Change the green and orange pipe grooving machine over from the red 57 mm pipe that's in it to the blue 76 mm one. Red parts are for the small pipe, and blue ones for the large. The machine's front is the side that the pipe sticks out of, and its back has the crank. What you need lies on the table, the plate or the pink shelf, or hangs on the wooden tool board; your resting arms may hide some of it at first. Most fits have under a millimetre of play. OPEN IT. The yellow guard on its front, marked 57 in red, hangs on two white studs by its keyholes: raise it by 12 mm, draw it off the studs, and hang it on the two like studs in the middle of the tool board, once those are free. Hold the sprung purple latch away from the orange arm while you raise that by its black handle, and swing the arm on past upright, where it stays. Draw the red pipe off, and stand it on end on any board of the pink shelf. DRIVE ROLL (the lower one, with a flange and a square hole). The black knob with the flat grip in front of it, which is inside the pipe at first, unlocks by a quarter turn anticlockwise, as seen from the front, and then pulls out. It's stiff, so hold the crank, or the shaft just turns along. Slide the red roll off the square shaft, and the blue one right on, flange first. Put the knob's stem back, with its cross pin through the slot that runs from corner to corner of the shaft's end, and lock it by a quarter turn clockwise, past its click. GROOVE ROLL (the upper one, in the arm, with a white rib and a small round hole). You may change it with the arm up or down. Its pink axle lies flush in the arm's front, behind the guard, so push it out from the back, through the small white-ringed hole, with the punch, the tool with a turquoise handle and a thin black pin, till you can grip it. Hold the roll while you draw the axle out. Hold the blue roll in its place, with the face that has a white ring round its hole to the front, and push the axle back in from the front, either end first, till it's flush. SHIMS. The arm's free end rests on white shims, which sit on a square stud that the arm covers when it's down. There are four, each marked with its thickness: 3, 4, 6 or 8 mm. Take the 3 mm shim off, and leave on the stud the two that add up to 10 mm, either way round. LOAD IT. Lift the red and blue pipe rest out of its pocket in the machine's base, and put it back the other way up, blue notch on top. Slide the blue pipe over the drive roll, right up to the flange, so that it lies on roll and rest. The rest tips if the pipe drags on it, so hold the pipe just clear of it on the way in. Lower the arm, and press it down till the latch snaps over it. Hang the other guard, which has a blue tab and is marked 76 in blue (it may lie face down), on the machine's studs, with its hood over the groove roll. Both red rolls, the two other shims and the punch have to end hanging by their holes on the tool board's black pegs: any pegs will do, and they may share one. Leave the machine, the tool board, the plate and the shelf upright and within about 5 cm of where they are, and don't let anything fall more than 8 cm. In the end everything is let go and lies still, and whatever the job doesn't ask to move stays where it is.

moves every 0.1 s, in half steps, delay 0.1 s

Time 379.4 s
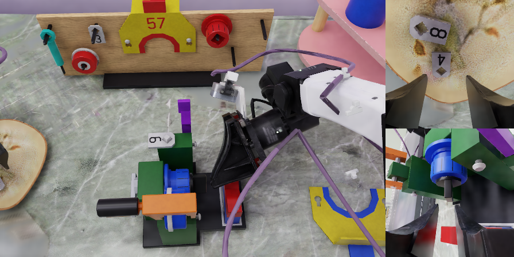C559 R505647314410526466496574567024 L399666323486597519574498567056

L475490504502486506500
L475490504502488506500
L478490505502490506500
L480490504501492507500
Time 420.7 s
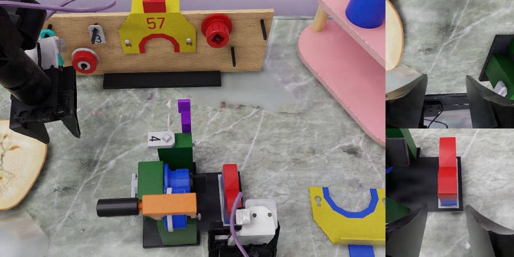C559 R516657299496534594600501504053 L441643332513598513598486511056

hold
hold
L485510504498484501500
L470518504495468504500
L458526505493454508500
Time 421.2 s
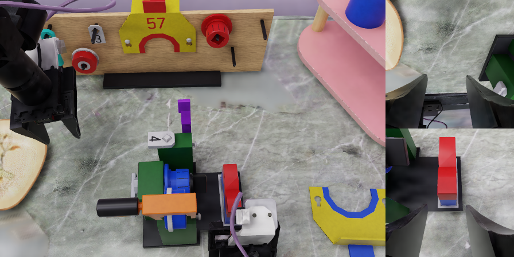C559 R516657299496534594600501504053 L441643332513598512598486512056

L451532506492444509500
L454536506492442509500
L455536511493440508500
L453532512495440509500
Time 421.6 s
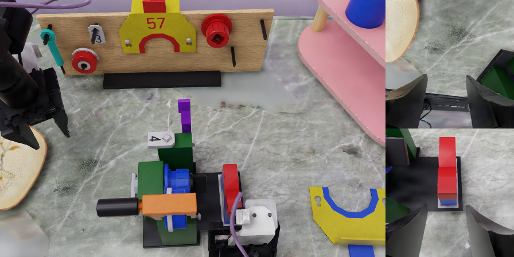C559 R516657299496534594600501504053 L434646332507599510592490538056

L453530512498438510500
L454530509498440510500
L452530508498440510500
L451528506499440511500
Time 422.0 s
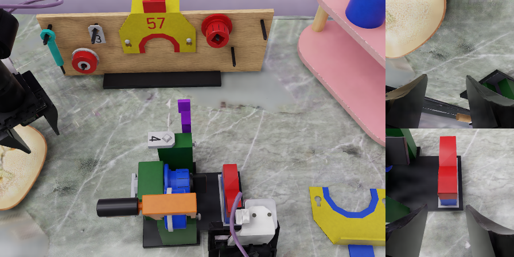C559 R516657298496535594600501504053 L428649333501600507578494563056

L449530507499442511500
L450530505499442511500
L447530504499442511500
L446530503499442511500
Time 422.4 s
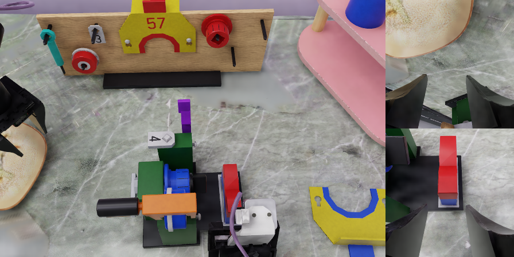C559 R516657298496535594600501504053 L421652334496600505558498582056

L444532501499442514500
L446532500499442514500
L446532500499442514500
L443532497499442514500
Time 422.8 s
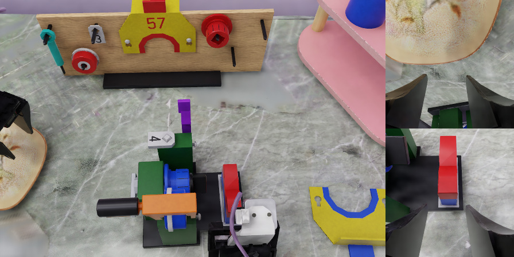C559 R516657298496535594600501504053 L414655334490600502533501594056

L441530497500442516500
L441530494500442516500
L441530494500442516500
L440532492501442517500
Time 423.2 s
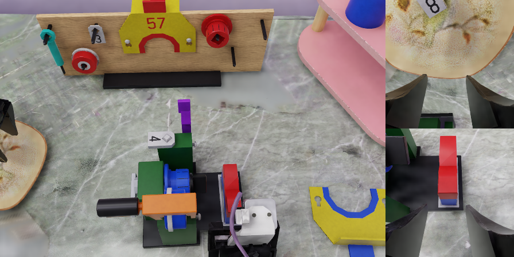C559 R516657298496535594600501504053 L406659334485599498506503600056

L441532491501444517500
L454526491500458516500
L459520494501464514500
L462516495500468513500
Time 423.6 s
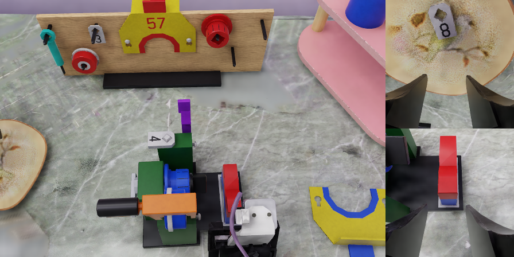C559 R516657298496535594600501504053 L400661334482598495483502599056

L462516492500468513500
L464518490499472511500
L468516490498474510500
L473518489498476510500
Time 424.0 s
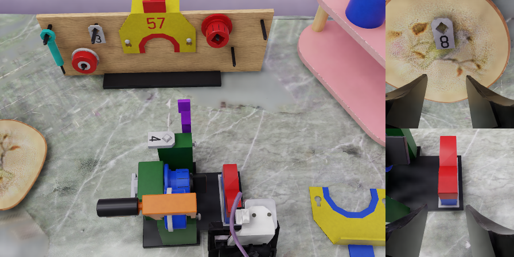C559 R516657298496535594600501504053 L395663334479598493468500595056

L473518486496478508500
L473516486498478507500
L477514485497484505500
L484514487497490505500
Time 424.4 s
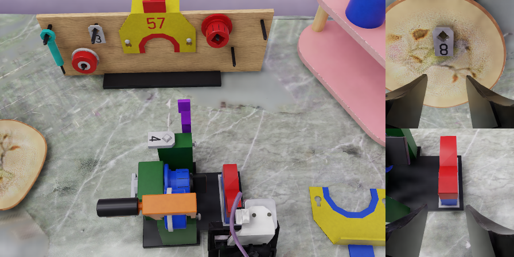C559 R516657298496535594600501504053 L392664334479597491458499591056

L488512489497494505500
L491512489497498505500
L493512488497498505500
L493512488494498505500
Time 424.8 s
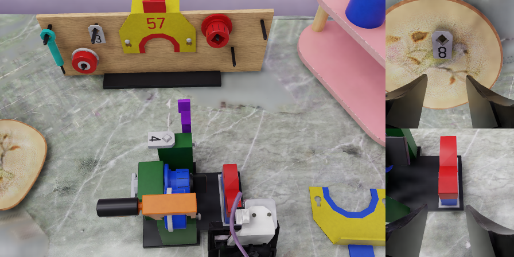C559 R516657298496535594600501504053 L391664334478597491455498589056

L494508489495500504500
L493502495
L497500497
hold
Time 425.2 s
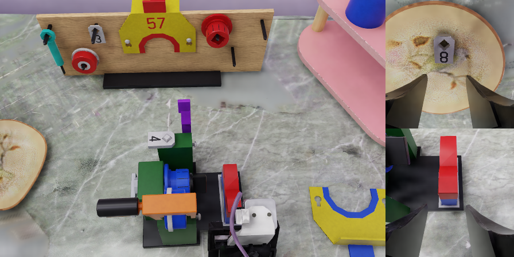C559 R516657298496535594600501504053 L391665333477597490455499589056

hold
hold
hold
L493512498501504502490
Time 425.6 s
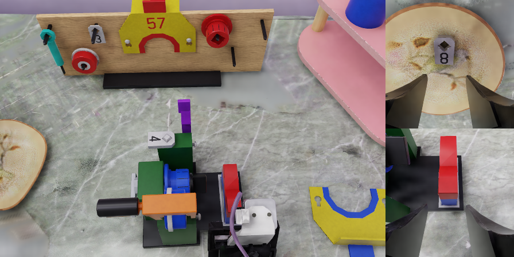C559 R516657298496535594600501504053 L391665333476597489455499589056

L487522497504506502490
L485526497504510502492
L485518504505510503500
L489510512505508503500
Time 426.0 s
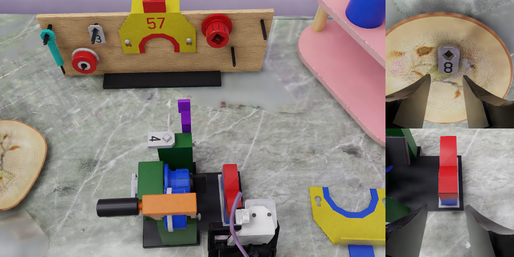C559 R516657298496535594600501504053 L389669330477596488456500590046

L493510511505506503500
L497514505
L497518500
L499514498500502500500
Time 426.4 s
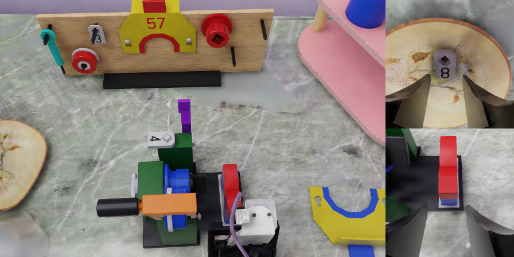C559 R516657298496535594600501504053 L389671331475596491458498591046

L499510498499502498500
L500506500
L500506500
hold
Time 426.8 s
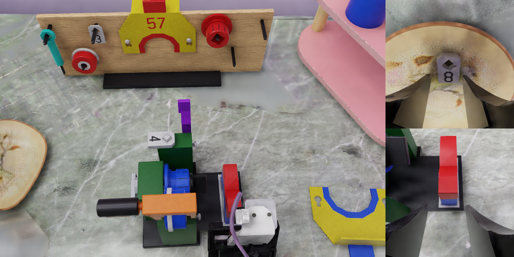C559 R516657298496535594600501504053 L389672330476596489458499591046

hold
hold
hold
hold
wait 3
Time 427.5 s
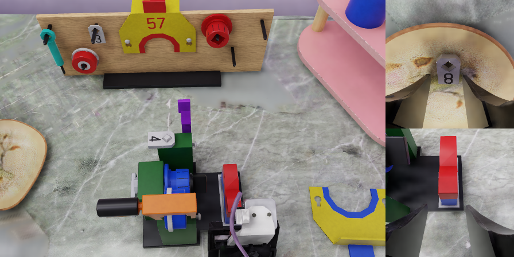C559 R516657298496535594600501504053 L389673330476596489458500591046

hold
L501502502
L501504502
L501504502
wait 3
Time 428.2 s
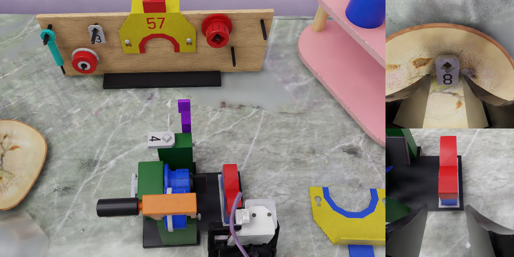C559 R516657298496535594600501504053 L388673330476596489459500591046

hold
L502502499
L502506499
L503504500
L503504500
L502504499
L502504499
L503504500
L503504500
L502504499
L502504499
L503504500500500500470
L502504499500500500470
L502504499500500500478
L502504499500500500489
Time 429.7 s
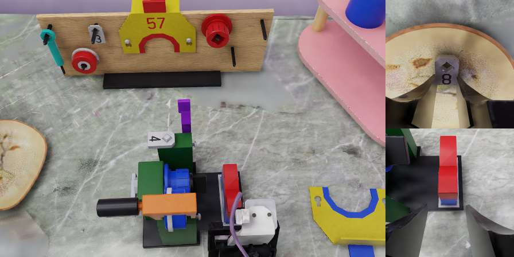C559 R516657298496535594600501504053 L389673330476596490459499591027

L502504499500500500489
L502504499500500500489
L502504499
L502504499
L502504499
L502504499
L502484496
L504464492497500500490
L503458495
L501450502500500500490
L499450506
L497452513507500502490
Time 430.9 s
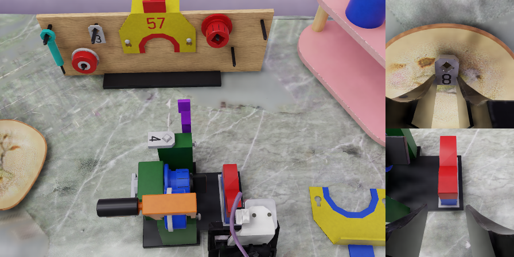C559 R516657298496535594600501504053 L389673329476596487459502591027

L497458513507500502490
L497460513507500502490
L497460513507500502490
L497460513507500502490
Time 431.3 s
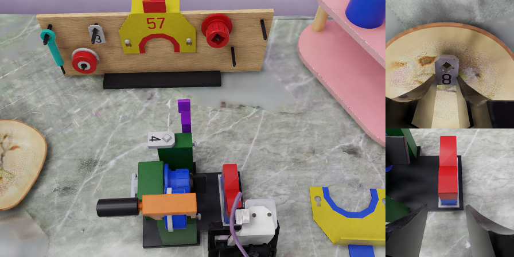C559 R516657298496535594600501504053 L389672329477596487459502591027

L497464513507500502490
L499472508507500502490
L500486503
hold
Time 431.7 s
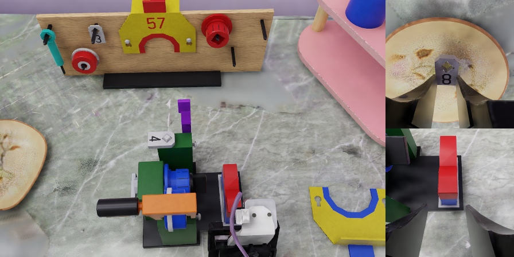C559 R516657298496535594600501504053 L388667330475596490459499591027

L502504499
L502506499
L500506500
L500506500
L500506500
L500506500
L500506500
L500504500
L500504500
L500504500
L500504500
L500504500
L500504500
L500504500
L500504500
L507496515504512512490
L514486527510524522490
L528478534514534530490
L539466535519544536490
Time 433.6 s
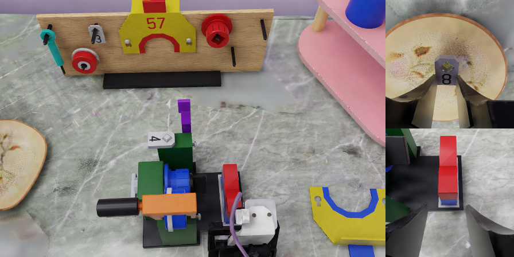C559 R516657298496535594600501504053 L390667332472596492463497593027

L539452538523546538490
L534446542525546541490
L532446543525546541490
L532450543525546541490
